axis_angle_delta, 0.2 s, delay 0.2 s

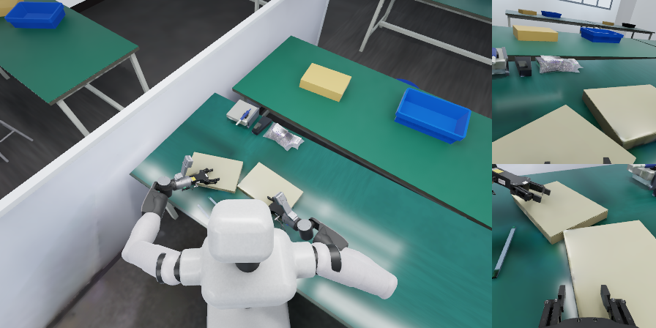R 356 -112 68, 70 56 -44, 61 -79 -4, 46. L 520 143 72, 40 -85 -35, -86 -48 17, 69. Camera -154 14 1256, 53 -3 -85, -5 -100 0

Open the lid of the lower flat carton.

right position: -1.5 -1.2 0.0; rotation: 0.26 -0.64 -0.72 3.7; gripper: 4.5
left position: -0.9 -2.1 -0.1; rotation: -0.24 -0.42 -0.87 4.3; gripper: 7.0
